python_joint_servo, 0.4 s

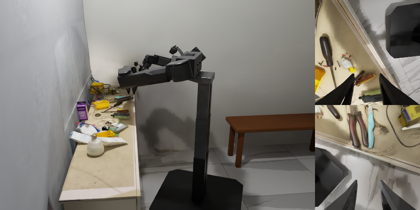R joints -45 58 32 -78 -72 36 77, 600 -396 163, 34 30 -89, 67 -74 0, 36. L joints 76 3 -84 62 74 -32 -89, 566 -113 120, 0 0 -100, -99 12 0, 42. Torso joints 60. Base. Camera -283 1812 787, 30 -89 -34, -95 -32 0
right.servo_j([-0.781, 1.012, 0.550, -1.353, -1.263, 0.629, 1.349])
right.gripper.move(0.036)
left.servo_j([1.318, 0.056, -1.474, 1.088, 1.284, -0.559, -1.547])
left.gripper.move(0.042)
torso.move(0.060)
base.move(0.000, 0.000, 0.000)

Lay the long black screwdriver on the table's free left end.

left.gripper.move(0.041)
base.move(0.019, 0.007, -0.014)
